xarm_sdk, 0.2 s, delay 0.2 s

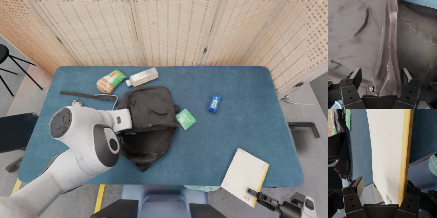R 200 -377 41, 43 76 -49, -24 -42 -87, 56. L 441 157 160, 27 -23 -93, -94 -27 -20, 60. Camera 264 -2 764, 40 3 -91, 5 -100 -1
right.set_servo_cartesian([199.5, -376.6, 40.6, -119.1, 0.0, -29.7])
right.set_gripper_position(561)
left.set_servo_cartesian([440.7, 156.8, 159.9, -168.0, -17.1, -77.3])
left.set_gripper_position(600)

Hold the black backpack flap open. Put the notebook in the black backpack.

right.set_servo_cartesian([199.6, -376.6, 40.6, -119.1, 0.0, -29.7])
right.set_gripper_position(560)
left.set_servo_cartesian([441.6, 156.9, 161.3, -167.8, -17.2, -77.5])
